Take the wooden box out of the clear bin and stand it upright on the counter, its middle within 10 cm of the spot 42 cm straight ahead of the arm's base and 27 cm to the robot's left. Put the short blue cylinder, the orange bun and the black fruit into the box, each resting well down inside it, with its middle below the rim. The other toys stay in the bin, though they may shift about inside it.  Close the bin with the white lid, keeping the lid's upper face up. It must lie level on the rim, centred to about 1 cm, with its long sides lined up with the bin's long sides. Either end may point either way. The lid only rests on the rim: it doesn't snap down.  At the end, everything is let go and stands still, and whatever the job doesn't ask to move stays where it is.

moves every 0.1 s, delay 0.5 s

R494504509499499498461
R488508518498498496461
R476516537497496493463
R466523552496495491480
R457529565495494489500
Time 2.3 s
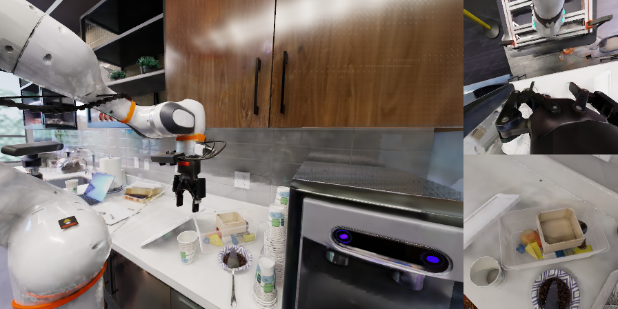C506 R465561375498598481425511566084e398474289

R452533572494494489500
R451533577494494489500
R451532580493494489500
R454531582493494488500
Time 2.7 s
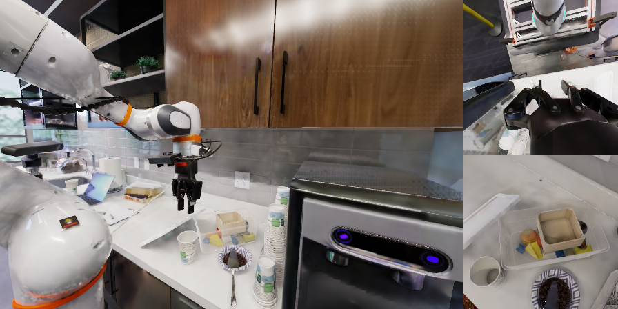C506 R462562379504598479424516563048e398473291

R456531583493493487500
R455533584494494488500
R455534584494494488500
R458532577494496489500
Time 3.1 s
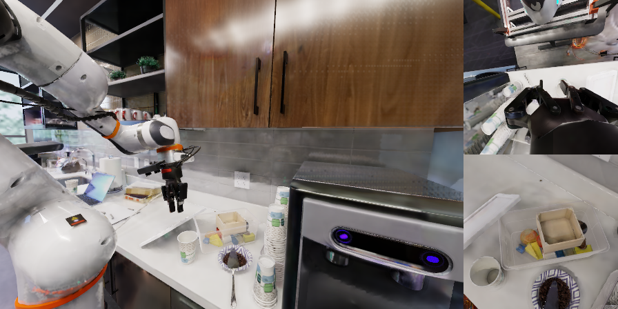C506 R448571397519595476423530556046e403468303

R461529571494497490500
R469523557495499492500
R477517545496500493500
R488509529497501495500
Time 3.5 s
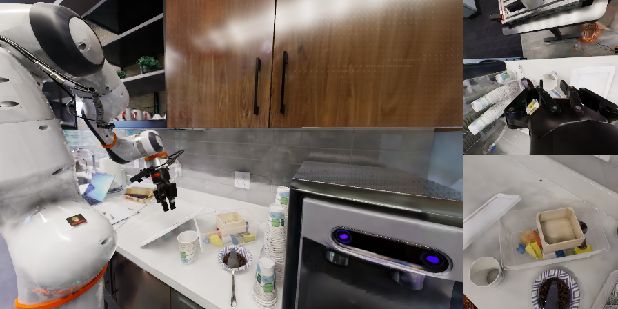C506 R434580419536590474424544548046e413465328

R496501517499501496500
R502495510500501497500
R504492506500500496500
R504492504500500496500
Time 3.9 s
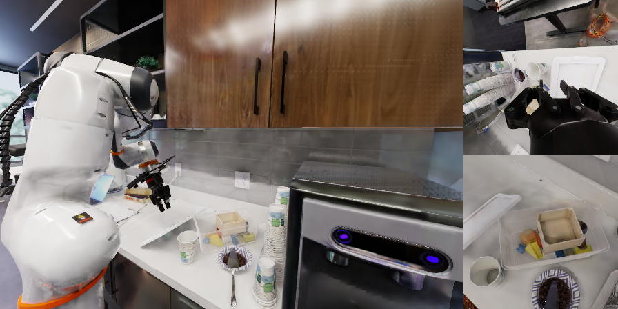C506 R422589437545585472427553542046e425471354

R504493503500500496500
R502495503
R502498502
hold
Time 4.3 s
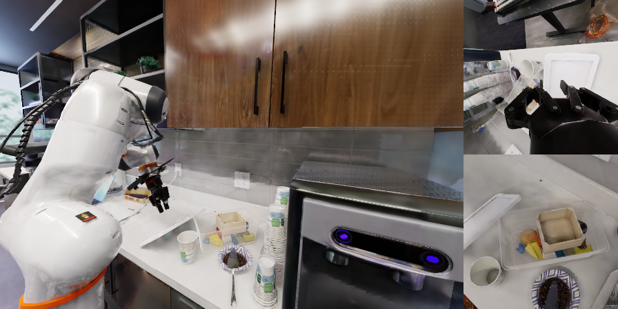C506 R419592442546584470427555541046e427476363

hold
hold
hold
hold
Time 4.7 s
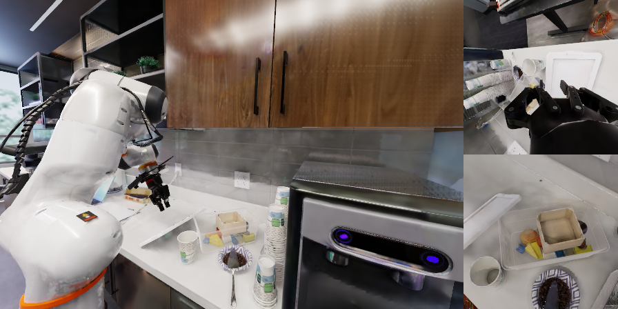C506 R420590442548582470429557541046e427476363

hold
hold
hold
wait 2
R506505506
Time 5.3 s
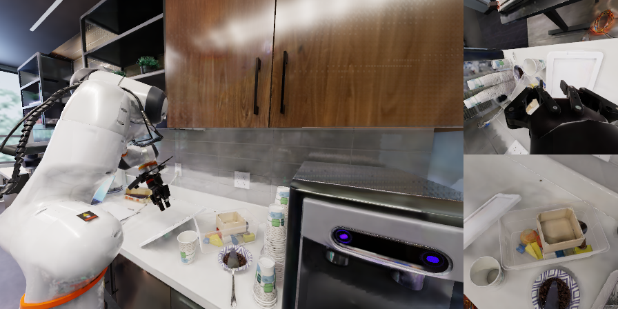C506 R420590442549582470429557541046e427476364

R513511512
R527522523
R537532532500499501500
R542541537
R543546538500498503500
R534544527499498504500
R525538516500498504500
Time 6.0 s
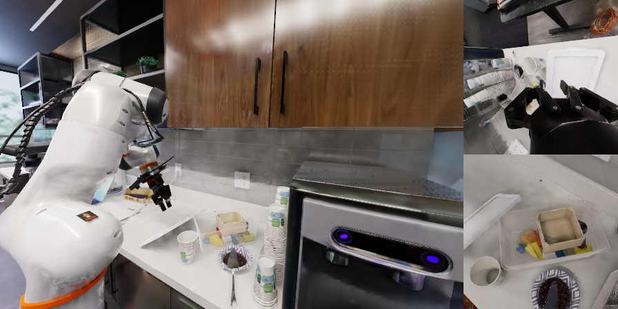C506 R423591444550582470430558541046e428477365

R514526507500497504500
R508516502501497503500
R504506501501497503500
R502501501501497502500
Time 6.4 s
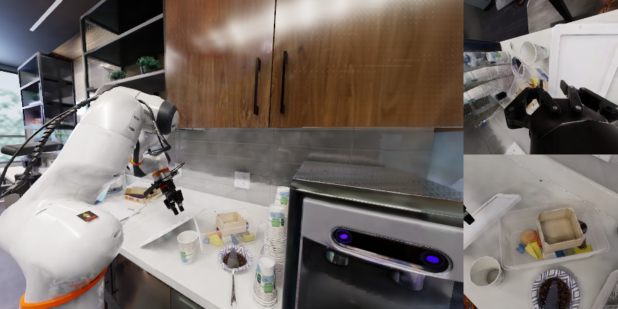C506 R436601453551581470431559542046e432483373

R501500501501498502500
R501500501501498502500
R501500501501498503460
R501500501501498503460
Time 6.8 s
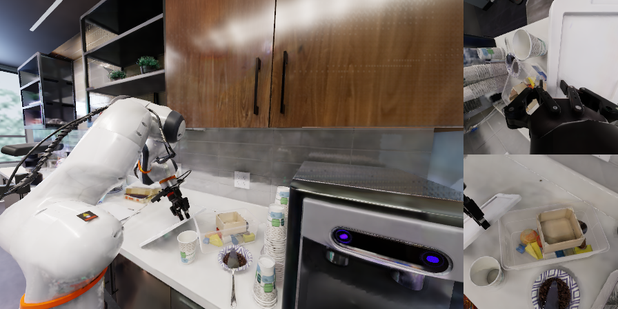C506 R441610455550581469431559541046e435489378

R501500500501498502460
R502500498500498502472
R500503496500499502478
R499501496500499501478
R499501495500500501478
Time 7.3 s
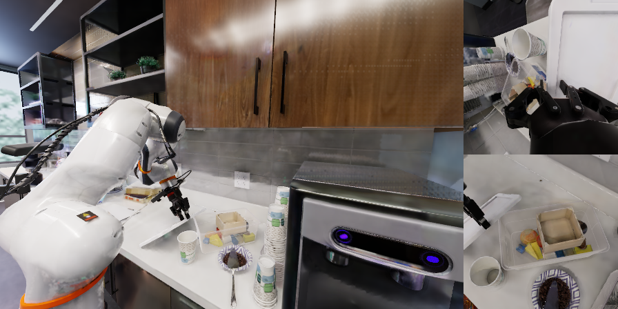C506 R441610456550581470430558541036e435489378

R499501496
R499501496
R499501496
R499501496
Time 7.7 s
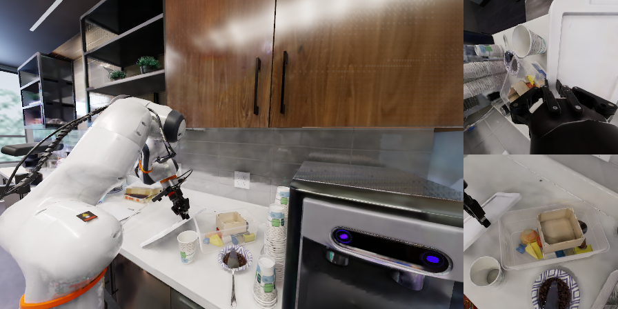C506 R442610456549582471429557541021e436488378

R498496500501501503490
R498491504503501507490
R499484511506501512490
R499477517509501516490
